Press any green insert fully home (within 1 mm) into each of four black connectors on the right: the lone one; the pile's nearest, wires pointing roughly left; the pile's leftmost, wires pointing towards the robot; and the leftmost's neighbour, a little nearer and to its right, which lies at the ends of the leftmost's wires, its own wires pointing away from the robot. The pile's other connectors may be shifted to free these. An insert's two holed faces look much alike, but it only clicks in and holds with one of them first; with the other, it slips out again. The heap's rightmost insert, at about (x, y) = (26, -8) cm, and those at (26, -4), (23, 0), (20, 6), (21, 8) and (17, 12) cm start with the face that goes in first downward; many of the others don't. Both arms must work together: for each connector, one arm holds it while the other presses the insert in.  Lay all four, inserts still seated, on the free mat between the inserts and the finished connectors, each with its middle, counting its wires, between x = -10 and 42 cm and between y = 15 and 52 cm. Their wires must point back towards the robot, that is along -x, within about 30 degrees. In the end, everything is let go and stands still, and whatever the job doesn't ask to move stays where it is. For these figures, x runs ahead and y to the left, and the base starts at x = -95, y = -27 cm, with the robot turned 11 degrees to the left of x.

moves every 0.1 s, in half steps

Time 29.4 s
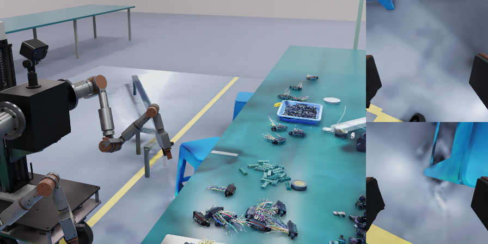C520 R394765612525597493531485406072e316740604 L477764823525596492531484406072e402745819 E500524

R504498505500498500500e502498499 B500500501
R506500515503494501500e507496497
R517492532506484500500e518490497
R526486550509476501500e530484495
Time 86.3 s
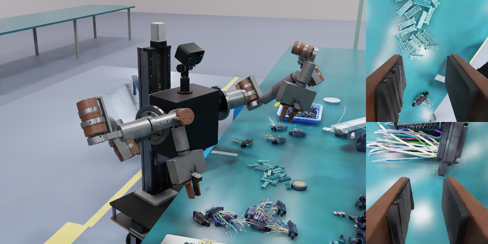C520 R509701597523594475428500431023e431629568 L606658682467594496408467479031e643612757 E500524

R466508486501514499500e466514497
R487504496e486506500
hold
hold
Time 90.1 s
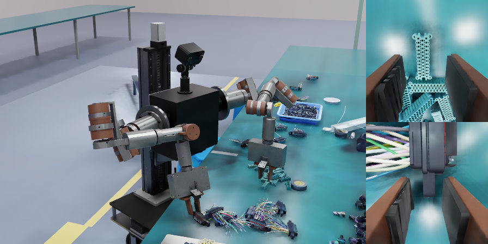C520 R510714591518594471415500448023e437632567 L582707646500600499415500552031e601630721 E500524

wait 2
L501512499e500506497
L506534497e506514494
L509540497e509516494
L506522500e504510496
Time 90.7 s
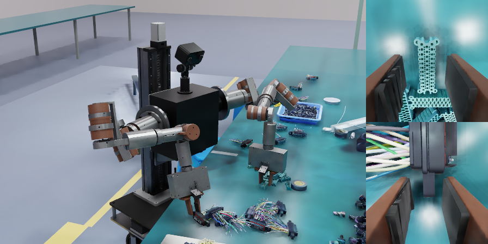C520 R510714591518594471415500448023e437632567 L583713646499600499415500552031e601632720 E500524

L501506501
hold
hold
hold
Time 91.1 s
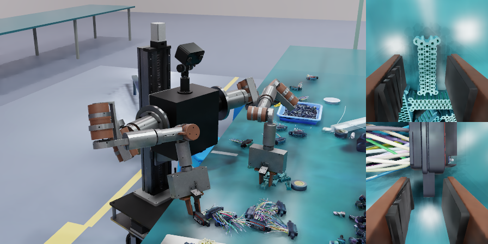C520 R510714591518594471415500448023e437632567 L583713646499600499415500552031e602633720 E500524

R500500500500500500477 L500500500500498500468
R500500500500500500477 L500500500500498500468
R500500500500500500492 L500500500500500500487
R500500500500500500492 L500500500500500500487
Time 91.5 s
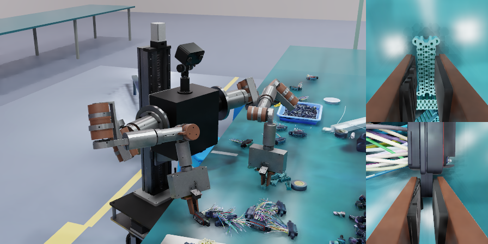C520 R510714591517594471415500448008e436632567 L583713646499600499415500552013e602632720 E500524

R500500500500500500492 L500500500500500500487
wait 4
R487472521 L500476500
R474442542 L500454500
R490422538 L500444497
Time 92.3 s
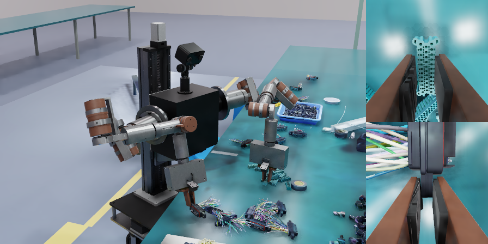C520 R506706597517594472414500448008e436628568 L584708646499600500414500551013e601631721 E500524

R505416528 L501444499
R517414523 L499446499
R521414519e510450527 L499446499
R515450510491460511492e505470517 L499468499
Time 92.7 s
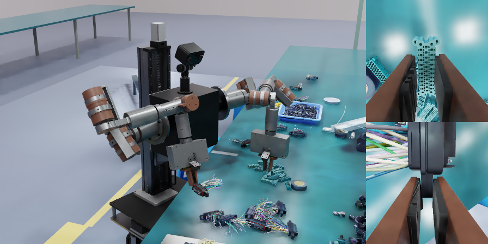C520 R509689601518594471418498442008e438620572 L584697646499600499414500551013e598629721 E500524

R506484503483420522492 L499492499
R500500500484412527492
R500502500484412527492
R500502500484412527492
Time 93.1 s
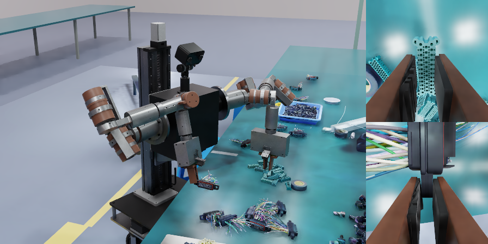C520 R510688602518594471474476406008e439621572 L584696646500600499414500551013e598628721 E500524

R500500500483412528492
R500500500483412528492
R500502500484412527492
R500502500484412527492e497500500 Le506510497
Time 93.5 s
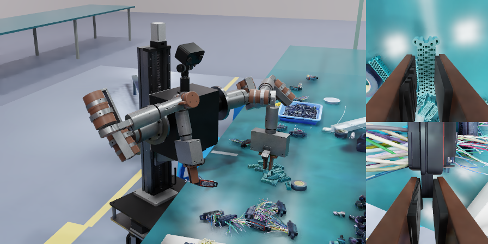C520 R510688601518594471544466417008e440623571 L584696646500600499414500551013e598628721 E500524

R500500500483412528492e499498501 Le506510497
R500498500490452515492
R500500500499490501492
hold
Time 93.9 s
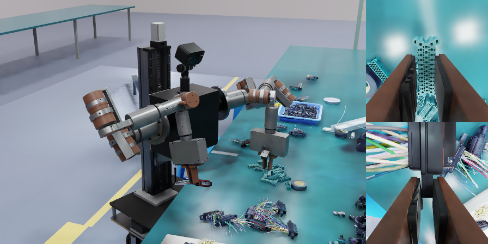C520 R509688601518594471570467436008e439623571 L583696646499600499414500552013e598629721 E500524

hold
hold
hold
hold
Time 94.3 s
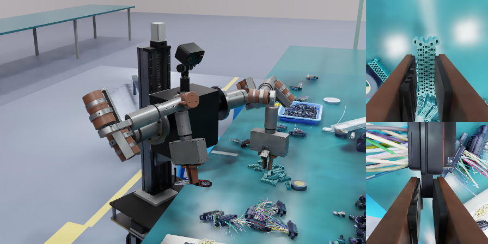C520 R509688601518594471570467436008e439623571 L583696646499600499415500552013e598629721 E500524

L503498503500496503490e507500501
L508496511501488513490e537494509
L517492523503476525490e575486522
L521484536504468538490e608482539
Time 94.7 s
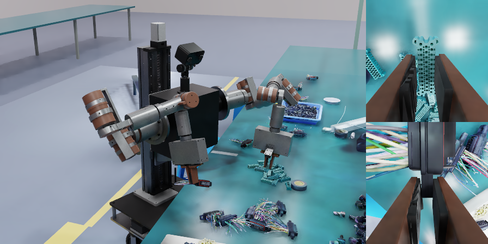C520 R509688601518594471570467436008e439623571 L585695649486599500409487540013e610627725 E500524

L522470551507462547490e631484556
L521454561508458551490e642490573
L518440569508458551490e643496589
L515432575509460550490e633502599
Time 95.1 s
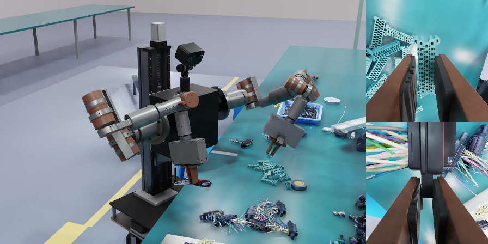C520 R509688601518594471570467436008e439623571 L588686660455589497411456514013e635625738 E500524

L512432578509466547490e615510600
L511436571508472540490e594514593
L511448557507480530490e567514574
L507468535504488516490e536510546
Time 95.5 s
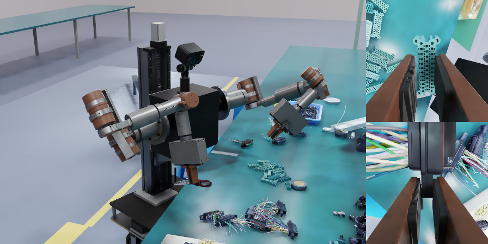C520 R509688601518594471570467436008e439623571 L590673676432572489428431491013e655628757 E500524

L503488514500496506490e514504517
hold
hold
hold
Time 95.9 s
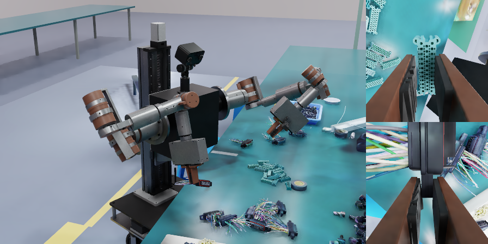C520 R509688601518594471570467437008e440623571 L590672677431571489429430491013e656628760 E500524

hold
R508502506501496501492e508500500
R535504522506486497492e521500502
R566508542510474493492e535502502
R594510562514462492492e552506502
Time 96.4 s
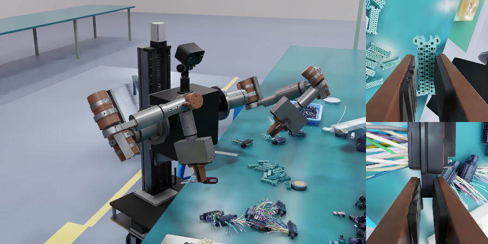C520 R520689608526594479577467446008e444623571 L590672677431571489429430491013e656628760 E500524

R615510580516452487492e565510504
R629508595519446482492e572516505
R636504607519442479492e579522506
R639498613517442472492e585526509
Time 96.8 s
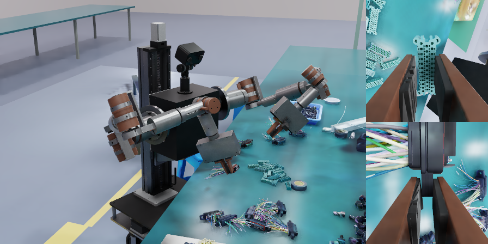C520 R548689629544590506588459477008e460627573 L590672677431571489429430491013e656628759 E500524

R637490617516444468492e582532512
R626486612514450466492e580536514
R614482604513456468492e573538515
R597478590510464468492e563536516
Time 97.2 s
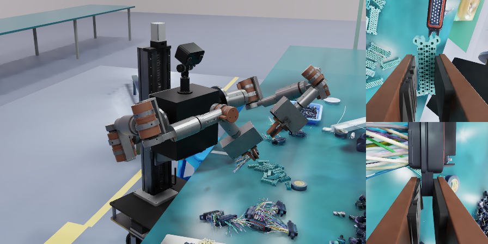C520 R572686649557577530580440501008e474633575 L590672677431571489429430491013e656628759 E500524

R578480574509472472492e552532513
R556484554507480479492e538526510
R532492530504490487492e523516506
R511500511e508506503
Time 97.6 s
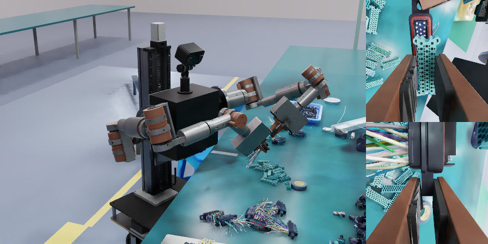C520 R584682661563565543568427510008e482638577 L590672677431571489429430491013e656628760 E500524

hold
hold
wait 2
L500508492503498500490e496504493
L499522479e493510482
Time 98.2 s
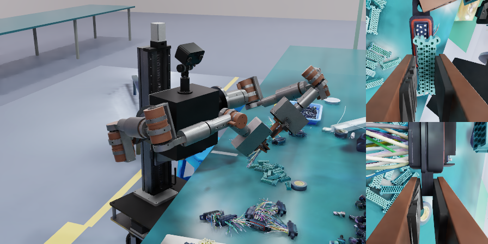C520 R585682662563564543568427510008e482638577 L590672677431571489429430490013e656628759 E500524

L497526477e493510482
L499516490e497506491
L499504499
hold
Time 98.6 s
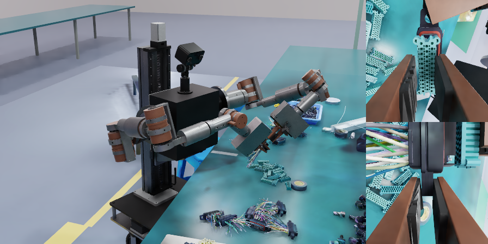C520 R585682662563564543568427510008e482638577 L590676674431571489429430489013e655629757 E500524

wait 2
Le500498503
L500498500500498500490e500496503
L500496500e500498503
Le501500501
hold
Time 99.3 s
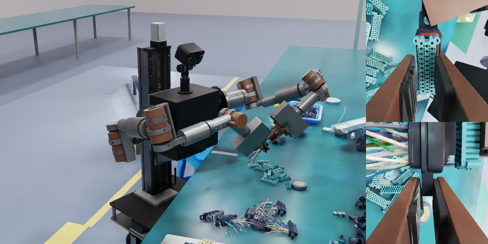C520 R585682662563564543568427510008e482638577 L590675674431571489430430489013e655629757 E500524

hold
hold
hold
Le501498501
Le501500501
Le501500501
Le501500501
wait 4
L493510501e501502501
L482528501e504508501
L480532503e504510499
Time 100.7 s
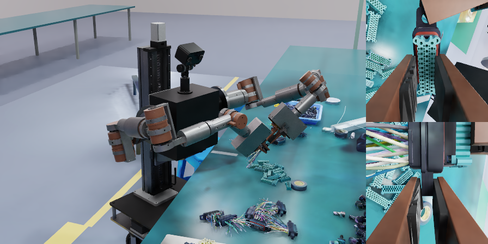C520 R585683662563565543568428510008e482638577 L587678674431571488430430489013e656630757 E500524

L490516504e503506500
L499504501
hold
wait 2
L500500500500500500514
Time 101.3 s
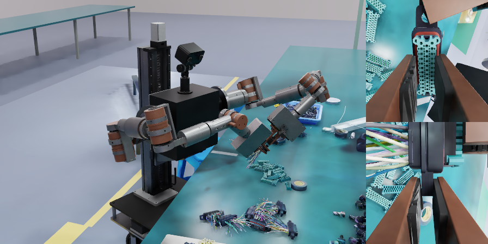C520 R585683662563565543568428510008e483638577 L587679674431571488430430489016e656630757 E500524

L500502500500500500513
L500502500500500500506
hold
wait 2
L516480502
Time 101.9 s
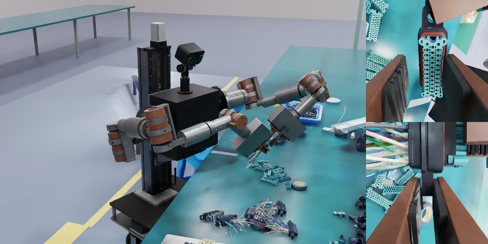C520 R585683662562565544568428510008e483638577 L588679674431572489429430488026e656631757 E500524

L530460502501500504500
L520474500e508516503
L504492499e508516500
hold
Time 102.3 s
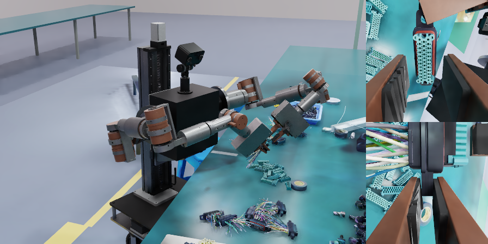C520 R585683662563565544568428509008e483638577 L590674674430570489431429489026e657632757 E500524

hold
hold
L501500501500500500474
L500500500500500500474
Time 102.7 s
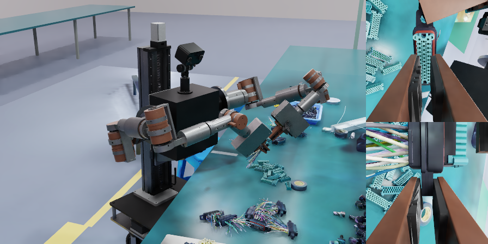C520 R585683662563565544568428509008e483638577 L590674674430570489431429489007e657632757 E500524

L500502500500500500493
hold
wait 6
L489512497e499502499
L468532495e499508493
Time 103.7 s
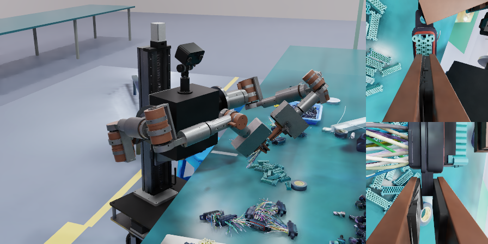C520 R585683662563565544568428510008e483638577 L588676674430570488431429489000e657632757 E500524

L463536497e500510492
L482520501e500506497
L496506501
R503496500
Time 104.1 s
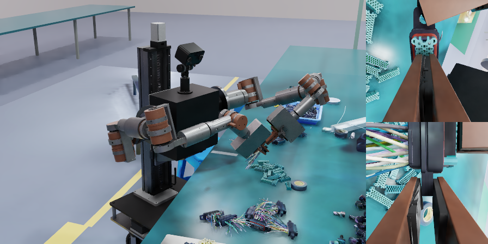C520 R584684662562566543569428511008e483639577 L586679673430570488431429489000e657632757 E500524

R501496499
R503496500
R503496500
R501496501
R501496501
R503496500
R503496500 L529476524503496486523
R501496501 L559452549507492473523
L569440556506492469511
L570440554506492469500e500456542
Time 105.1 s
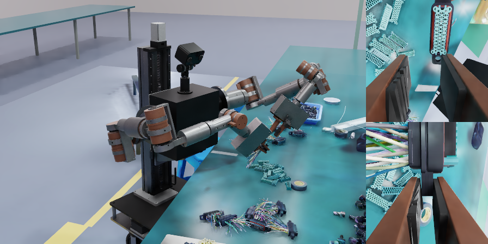C520 R585683662563565544568428510008e483638578 L596671683444582490420444482023e656622763 E500524

L570440554507492468500e497464537
L567440552506492469500
L567438552506492469500
L569440553506492469500
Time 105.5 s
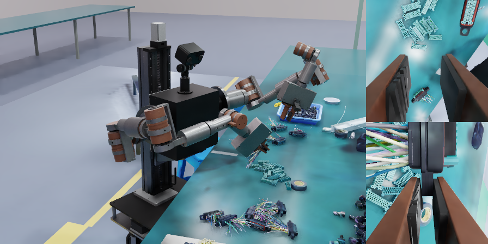C520 R585683662563565544568428510008e483638578 L611659695466594493410465475023e653613771 E500524

L569440553506492469500
L570438554506492469500
L570438554506490469500
L569440553507490470500
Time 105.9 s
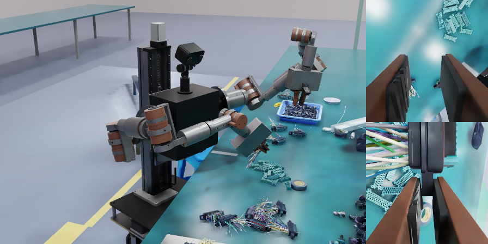C520 R585683662563565544568428510008e483638578 L626647707489599497406488467023e648604778 E500524

L538466530509456483500
L507490507506420497500
L500500500506412500500
L500498500506412500500
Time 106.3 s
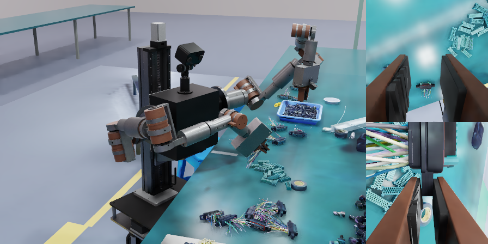C520 R585683662563565544568428510008e483638578 L630644709493600498439494421023e644599781 E500524

L501498501504412501500
L501500501504412501500
L501500501503452500500
L501498501501490499500
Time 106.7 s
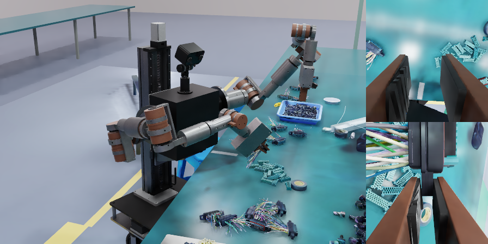C520 R585683662563565544568428510008e483638578 L630644710493600498482497402023e640595783 E500524

hold
hold
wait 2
R507500499e506500503
R524496499500506503492e520502511
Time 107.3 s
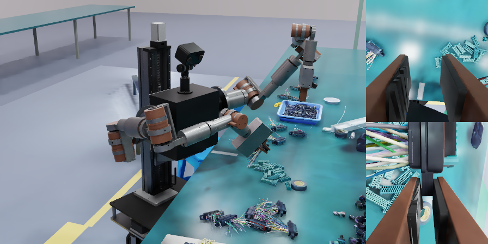C520 R586682661563565543568428509008e484638578 L630644709494600498482497402023e640595783 E500524

R548492500501512504492e538504524
R568488506503518506492e556508537
R579488509504522510492e569510550
R589488516507526513492e579514563
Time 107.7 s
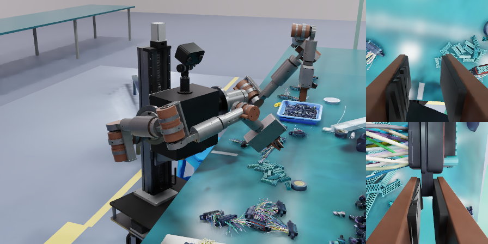C520 R601679662565568534573432496008e495640587 L630644709494600498482497402023e640595783 E500524

R590494520511532517492e583518576
R586504527514534520492e584522585
R576516534517538523492e580526595
R562530540517540528492e576528602
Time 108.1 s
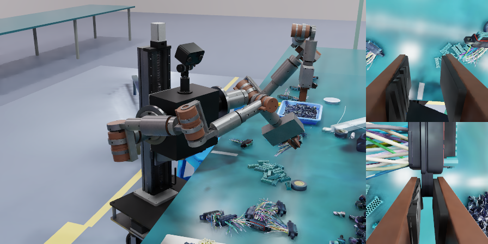C520 R618680666562575523578446468008e512644605 L630644709494600498482497402023e640595783 E500524

R544544547517540531492e567528608
R525556554517538534492e556528608
R507566555515536535492e546528604
R491568557515534535492e535526595
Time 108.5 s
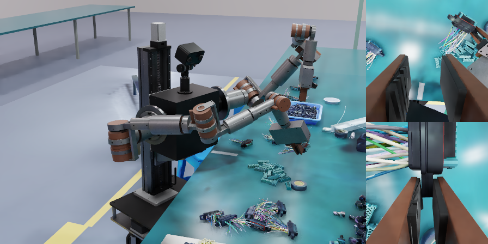C520 R623691674549585517575468443008e522649625 L630644709494600498482497402023e640595783 E500524

R480566554511528534492e525522585
R476558546508522528492e518518572
R477544537505518523492e511514551
R484528521503510514492e505508531
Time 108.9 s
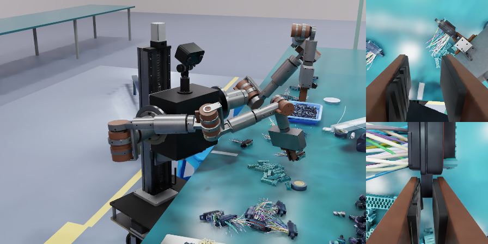C520 R618703684532593515568488428008e526653640 L630644709494600498482497402023e640595783 E500524

R493510510e503504509
hold
hold
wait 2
R500518500e501514493
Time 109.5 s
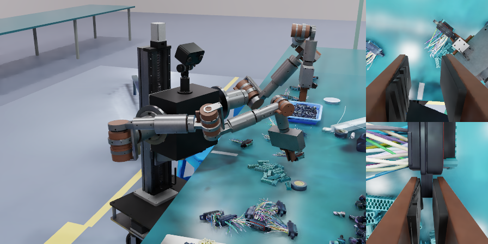C520 R618704684531594515568489427008e527653642 L630644709494600498482497402023e640595783 E500524

R500552500e502534484
R499560501e502540482
R499534499e501522490
R499510501
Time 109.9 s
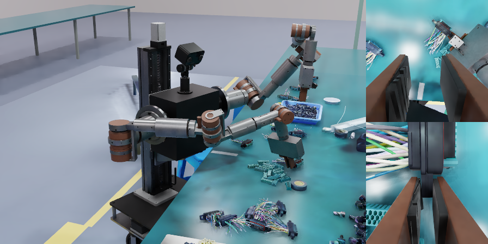C520 R617712684531594516568490427008e527659639 L630644709494600498482497402023e640595783 E500524

hold
hold
hold
R501500499500500500515
R500500500499500499515
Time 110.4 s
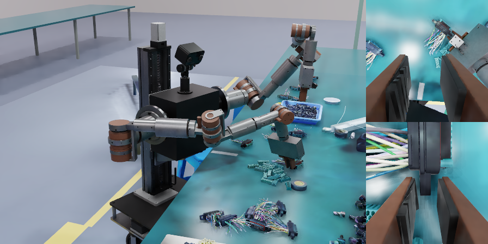C520 R618712684531594515567490427019e527659639 L630644709494600498482497402023e640595783 E500524

R499502499500500500507
hold
hold
hold
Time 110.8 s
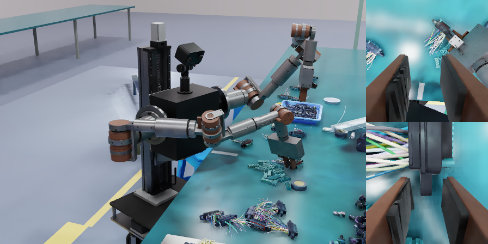C520 R618713684531594515568489427023e527659639 L630644709494600498482497402023e640595783 E500524

R492474497
R484448493
R492436491
R496434496
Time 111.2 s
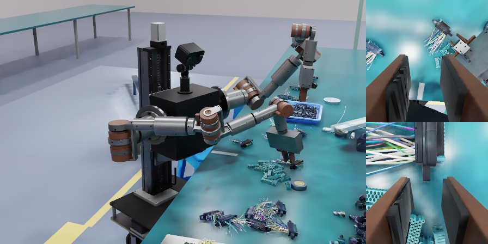C520 R615703683531594515567490427023e526655638 L630644709494600498482497402023e640595783 E500524

R499462499511536506500
R501488501523572511500
R501498501525580511500
R500500500527580513500
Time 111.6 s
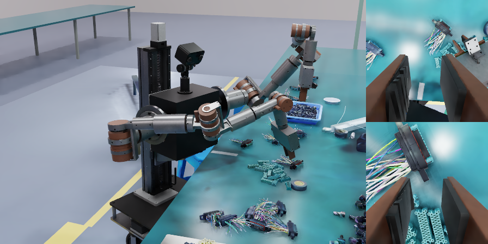C520 R616699683532594515523508403023e526652639 L630644709494600498482497402023e640595783 E500524

R499502499527580513500
R500502500525580514500
R500500500525580514500
R500500500527580513500
